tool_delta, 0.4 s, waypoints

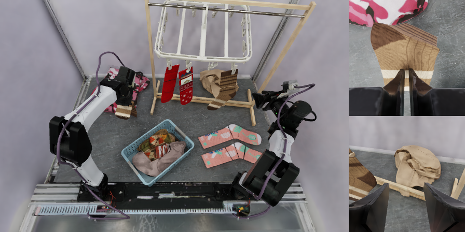R 392 601 550, -32 -6 95, 94 7 32, 47. L -231 717 575, -15 81 56, 98 21 -4, 5. Camera 891, 2 82 57, 100 -2 0

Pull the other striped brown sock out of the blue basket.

R560463510523522499501 L515500496500507496495
